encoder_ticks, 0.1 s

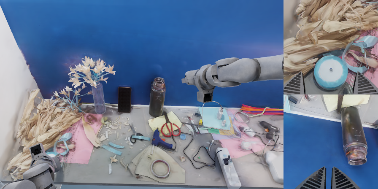R joints 70 -42 -156 -113 -44 2 25, 691 -184 326, 74 15 -65, -20 98 -1, 10. L joints 96 5 -25 -142 -59 69 53, 402 437 72, 58 36 -73, 53 -85 -1, 94. Camera -35 39 876, 75 -2 -66, 1 -100 3
2844,1569,275,758,1545,2072,2327,10,3139,2103,1763,435,1379,2837,2654,94

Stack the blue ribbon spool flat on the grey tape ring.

2844,1569,275,758,1545,2072,2327,9,3138,2112,1770,450,1394,2823,2643,95
